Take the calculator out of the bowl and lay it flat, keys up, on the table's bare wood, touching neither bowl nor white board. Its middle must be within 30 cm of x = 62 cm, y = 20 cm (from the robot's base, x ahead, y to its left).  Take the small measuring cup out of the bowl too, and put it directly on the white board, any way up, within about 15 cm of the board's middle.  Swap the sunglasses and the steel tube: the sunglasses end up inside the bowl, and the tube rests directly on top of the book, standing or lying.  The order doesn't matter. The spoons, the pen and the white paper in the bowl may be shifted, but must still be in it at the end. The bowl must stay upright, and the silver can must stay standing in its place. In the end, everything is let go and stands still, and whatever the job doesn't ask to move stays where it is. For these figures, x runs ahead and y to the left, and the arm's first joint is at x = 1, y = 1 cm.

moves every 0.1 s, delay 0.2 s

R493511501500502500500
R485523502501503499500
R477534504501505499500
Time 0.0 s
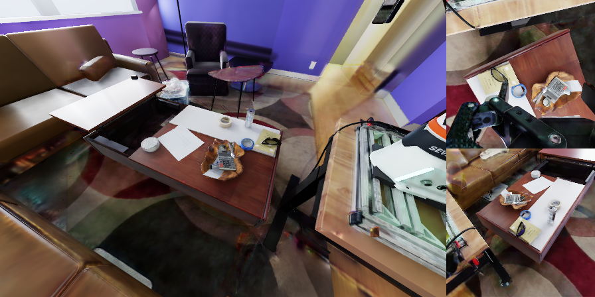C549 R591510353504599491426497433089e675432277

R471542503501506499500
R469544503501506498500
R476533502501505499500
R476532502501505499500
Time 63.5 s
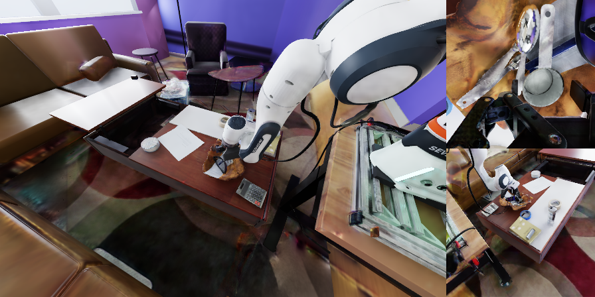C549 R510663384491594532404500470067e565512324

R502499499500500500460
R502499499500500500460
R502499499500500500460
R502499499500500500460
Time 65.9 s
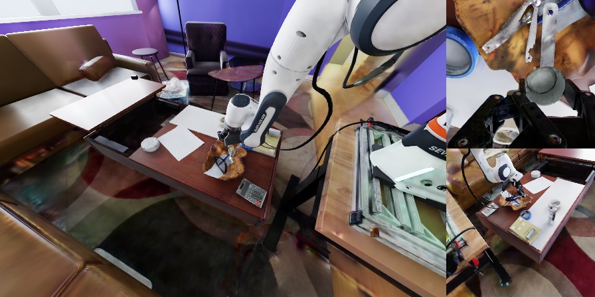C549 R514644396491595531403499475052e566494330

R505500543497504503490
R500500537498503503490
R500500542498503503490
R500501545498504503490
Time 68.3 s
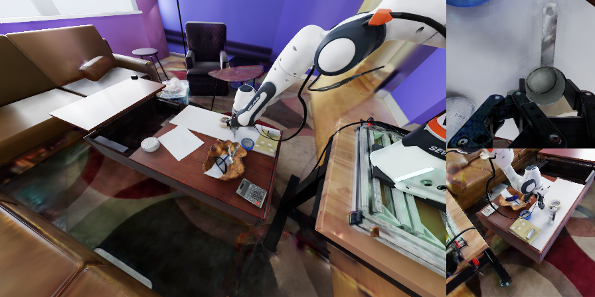C549 R526661436491597522401493491052e586518361

R497515512502502502490
R498514512502502502490
R498512511502502502518
R498510511502502502518
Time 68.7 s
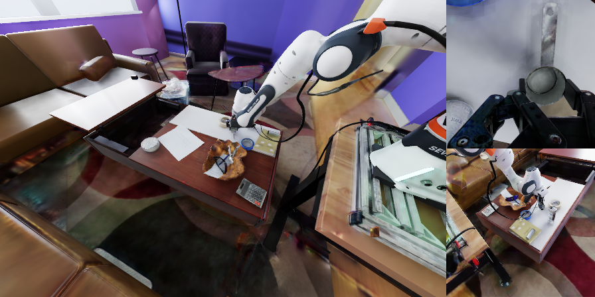C549 R525663437492597521401494491052e586521361

R498507511502502502518
R499506511502502502512
R499506510502502502500
R498505510502502502500
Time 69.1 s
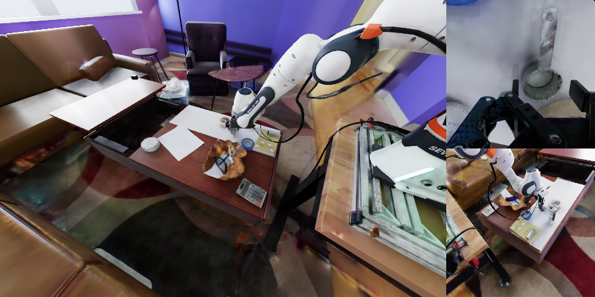C549 R525664437492597522401493491070e587524360

R496502509502502502500
R493498508502501502500
R493495505
R495495503
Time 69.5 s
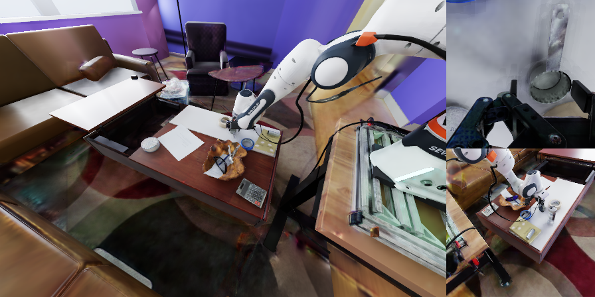C549 R526666439491597523401492492070e588527361

R498497501
hold
R502500498
R502500498
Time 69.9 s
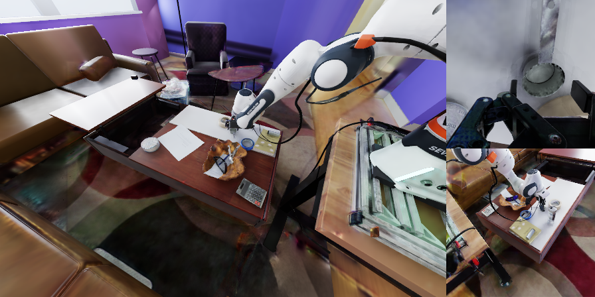C549 R524665440490597524401491493070e589527360

R502500498
R502500498
R502500498
R502500498
R502500498
R501499499
hold
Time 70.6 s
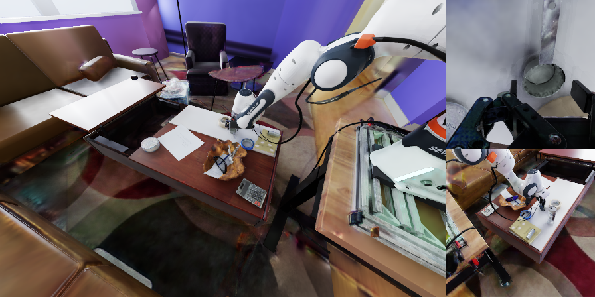C549 R525665440490597523401492492070e589527360

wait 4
R502486497
R503474494
R504455490
R507440485
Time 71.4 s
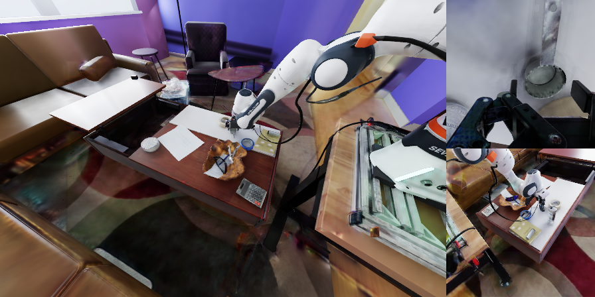C549 R525664439490597524401492492070e587523361

R509435482
R512436479
R513449479
R512462482
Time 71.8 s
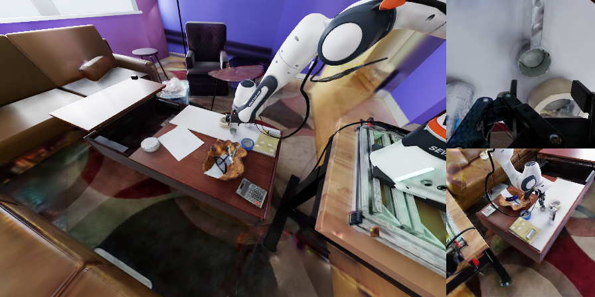C549 R525648438490596524401491492070e584507361

R510478486
R506489491
R503496495
R500499498
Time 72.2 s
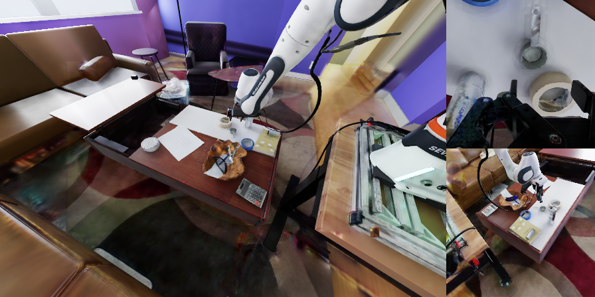C549 R528639433491597523401493493070e583494360

R498499500
R497499502
R497498502
R497499502
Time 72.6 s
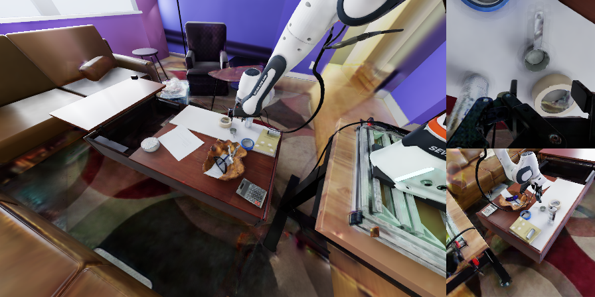C549 R528639433491597523401492493070e583493360

R498499501
hold
hold
hold
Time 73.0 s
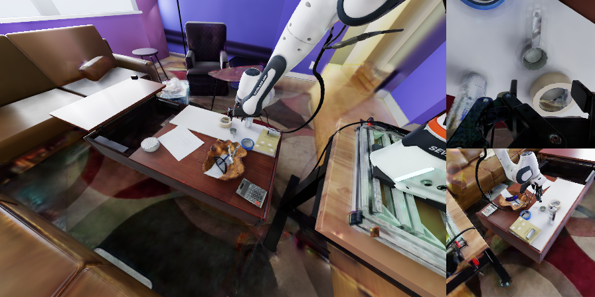C549 R528638433490597523401492493070e583493360

hold
hold
hold
hold
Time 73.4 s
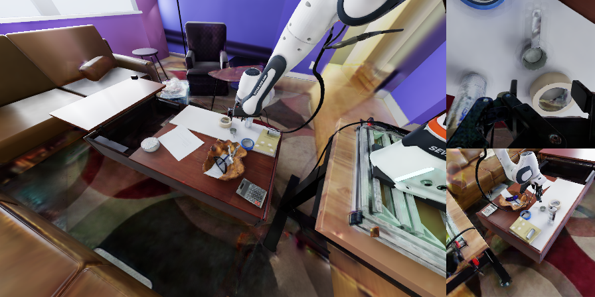C549 R528638433490597524401492493070e583493360

hold
hold
hold
hold
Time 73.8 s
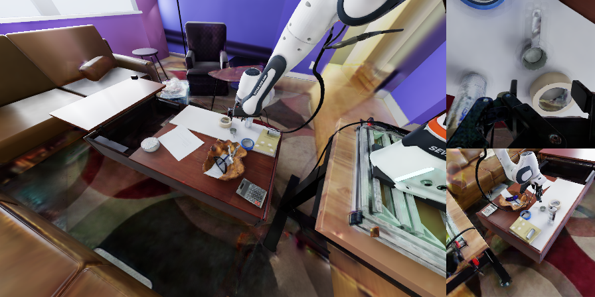C549 R528638433490597524401492493070e583493360

hold
hold
hold
hold
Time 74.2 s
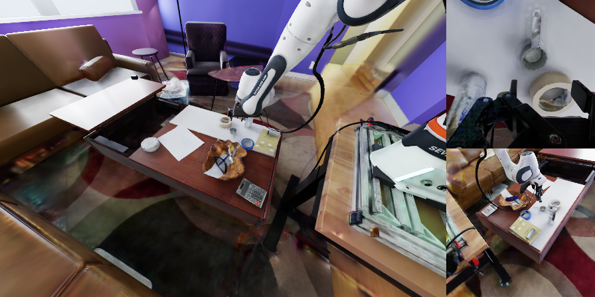C549 R528638433490597524401492493070e583493360

done
